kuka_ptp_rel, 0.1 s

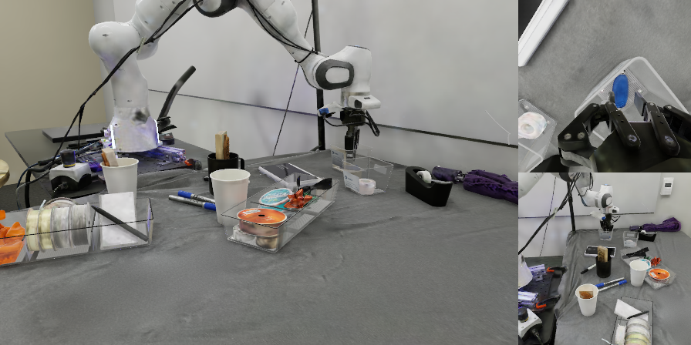R joints 34 53 17 -85 -19 136 27, 475 529 37, -1 1 -100, -49 87 1, 36. Camera 1236 -448 353, -75 59 -29, 62 79 0

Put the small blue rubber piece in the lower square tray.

PTP_REL {A1 -0.33, A2 -2.18, A3 0.43, A4 -0.78, A5 0.40, A6 -1.23, A7 -0.08}
GRIP(67.6)
